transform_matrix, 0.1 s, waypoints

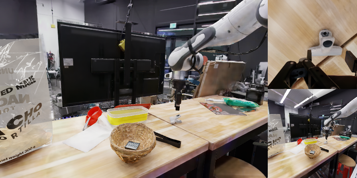R 509 -117 87, -3 1 -100, -69 73 3, 64. Camera -32 604 345, 79 -58 -18, -59 -81 4
matrix: -0.728 -0.685 -0.028 0.509 -0.686 0.728 0.013 -0.117 0.012 0.028 -1.000 0.087; gripper: 0.064

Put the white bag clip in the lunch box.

matrix: -0.716 -0.698 -0.012 0.510 -0.698 0.716 0.006 -0.123 0.005 0.013 -1.000 0.078
